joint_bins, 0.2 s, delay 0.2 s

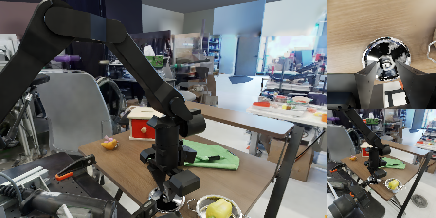R joints -10 129 80 -41 0 0, 382 -66 21, -1 -1 -100, -17 -99 1, 37. Camera 89 -367 368, 66 70 -28, 73 -69 0

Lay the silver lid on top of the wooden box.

128 128 128 128 128 128 21
